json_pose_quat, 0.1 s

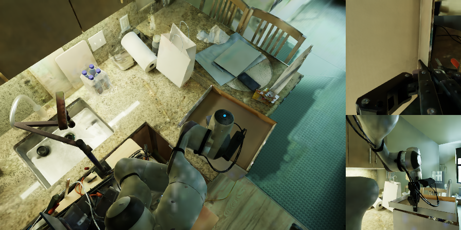R 316 -115 438, 1 -2 -100, -100 -6 -1, 3. Camera -88 -205 1489, 35 30 -89, 66 -75 1
{"arm": {"position": [0.316, -0.115, 0.438], "rotation": [0.004, 0.729, -0.684, 0.014], "gripper": 0.003}}

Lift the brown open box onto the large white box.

{"arm": {"position": [0.324, -0.105, 0.429], "rotation": [-0.017, 0.741, -0.671, 0.017], "gripper": 0.000}}
